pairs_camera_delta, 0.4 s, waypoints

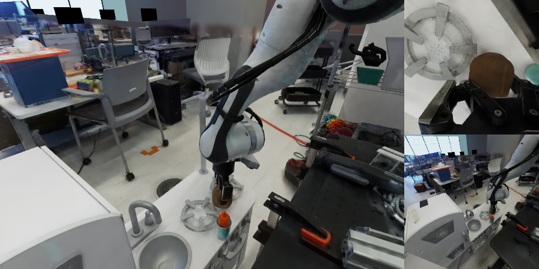R 69 224 769, -2 92 40, 15 39 -91, 59. Camera 631, 0 -87 -49

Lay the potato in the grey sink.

position x=-116 y=+29 z=-116 rotation rx=+0.3 ry=+13.4 rz=+14.6 grip=-40
